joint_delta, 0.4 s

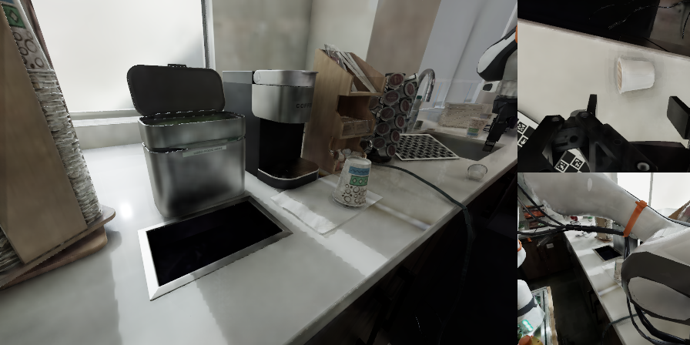R joints -23 25 -35 -103 14 130 -73, 380 -554 118, 2 -12 -99, -14 98 -13, 70. Camera 265 487 313, 74 -53 -42, -57 -82 3

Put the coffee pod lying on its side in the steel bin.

R492513514472513540475499
